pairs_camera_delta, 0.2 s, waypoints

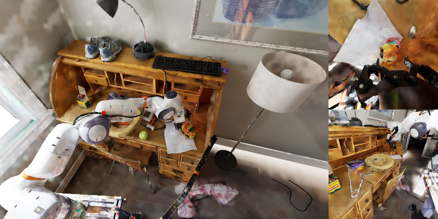R 150 111 1126, 32 58 75, 63 -72 29, 84. Camera 1028, 0 -66 -75

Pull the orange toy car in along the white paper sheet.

position x=+9 y=+10 z=+29 rotation rx=-8.4 ry=-1.8 rz=-8.8 grip=-1
